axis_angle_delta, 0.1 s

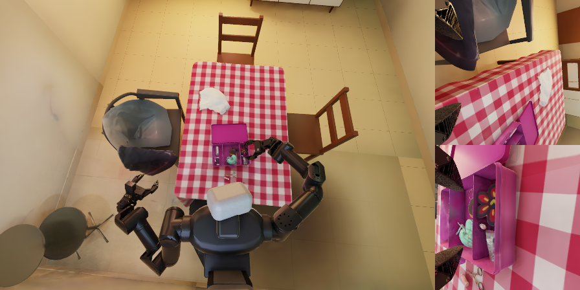R 468 -170 79, -3 64 -77, -100 -5 -1, 82. L 273 442 204, 75 -32 -57, -38 -92 1, 92. Camera 74 45 1368, 33 -1 -94, -1 -100 1

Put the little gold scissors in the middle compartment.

right position: -2.1 2.0 0.7; rotation: -0.97 -0.13 0.22 8.3; gripper: 8.1
